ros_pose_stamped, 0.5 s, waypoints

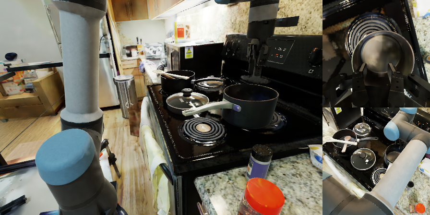R 597 170 251, 4 -1 -100, -35 -94 0, 40. Camera 181 -315 404, 13 89 -44, 98 -18 -8
pose: {position: {x: 0.5969, y: 0.1697, z: 0.2512}, orientation: {x: 0.984, y: -0.176, z: 0.020, w: 0.004}}
gripper: {position: 0.0404}

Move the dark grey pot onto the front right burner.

pose: {position: {x: 0.5393, y: 0.0825, z: 0.2435}, orientation: {x: 0.967, y: -0.254, z: -0.001, w: -0.001}}
gripper: {position: 0.0405}
